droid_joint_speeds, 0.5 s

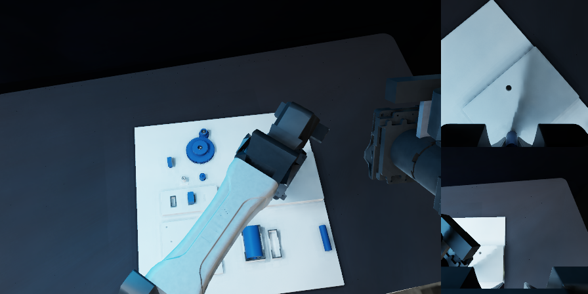R joints -9 73 71 -43 -1 -1, 328 -298 222, 70 -9 -71, -13 -99 0, 26. L joints -48 148 141 -62 0 0, 369 -150 53, 26 -28 -93, -74 -67 0, 13. Camera 152 -4 769, 41 -10 -91, -23 -97 0

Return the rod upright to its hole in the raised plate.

[0.00, 0.00, 0.00, 0.00, 0.00, 0.00, 0.65, 0.00, 0.02, 0.05, -0.05, 0.01, 0.00, 1.00]
